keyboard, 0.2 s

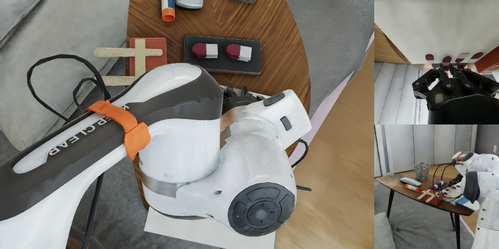R 111 611 235, 8 75 66, -98 -8 20, 25. Camera 629, 3 96 27, 100 -3 0

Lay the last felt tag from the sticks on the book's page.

> f4 x24
